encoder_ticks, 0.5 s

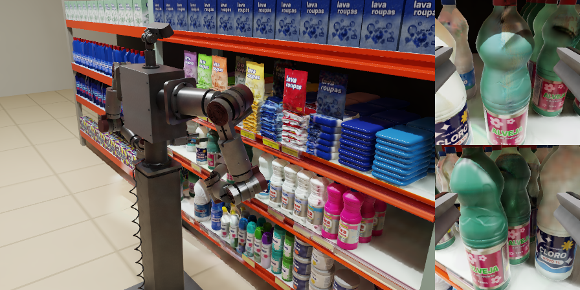R joints 104 -78 -150 -77 88 -40 -58, 357 -63 195, 83 55 -4, 55 -83 -6, 78. L joints 97 86 -21 -81 92 82 -110, 359 236 204, 100 -5 -8, -5 -100 1, 81. Camera -766 -1443 892, 55 76 -34, 81 -59 0
3227,1155,338,1174,3052,1597,1387,78,3148,3025,1813,1129,3099,2984,799,81

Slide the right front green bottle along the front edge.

3328,1211,282,1184,3064,1721,1448,79,3150,3022,1813,1128,3096,2981,800,82
